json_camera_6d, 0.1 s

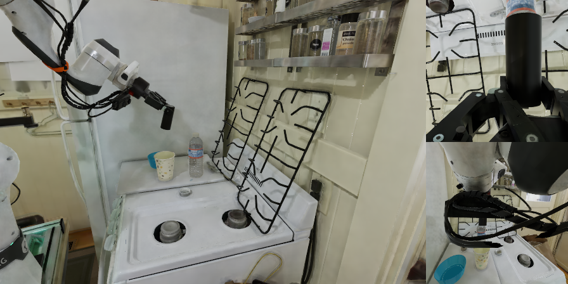R -167 -123 852, 79 57 24, -4 -33 94, 38. Camera 508, 2 -94 -34
{"arm": {"position": [-0.167, -0.123, 0.852], "rotation": [-0.612, 0.754, 0.238, -0.044, -0.333, 0.942], "gripper": 0.038}}

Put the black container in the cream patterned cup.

{"arm": {"position": [-0.188, -0.068, 0.871], "rotation": [-0.621, 0.737, 0.267, 0.008, -0.335, 0.942], "gripper": 0.000}}
